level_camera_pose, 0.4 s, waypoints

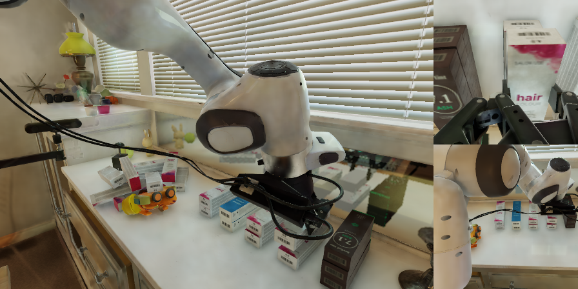R 172 312 446, 27 93 25, -68 0 73, 44. Camera 388, -1 28 96, 100 2 0
R543578362527593525432500573044

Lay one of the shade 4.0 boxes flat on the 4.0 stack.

R547584364527593525432500573005
